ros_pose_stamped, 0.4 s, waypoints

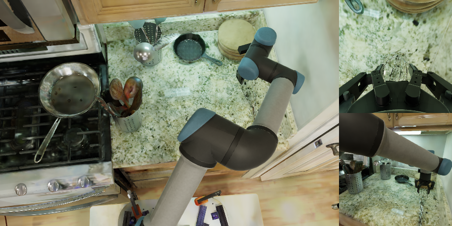R 698 -374 58, -6 -1 -100, 20 -98 0, 57. Camera 101 50 1227, 38 -4 -93, -12 -99 0
pose: {position: {x: 0.6982, y: -0.3742, z: 0.0578}, orientation: {x: 0.995, y: 0.100, z: -0.032, w: 0.001}}
gripper: {position: 0.0572}

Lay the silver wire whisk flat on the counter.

pose: {position: {x: 0.6978, y: -0.3726, z: 0.0472}, orientation: {x: 0.994, y: 0.099, z: -0.040, w: -0.003}}
gripper: {position: 0.0173}
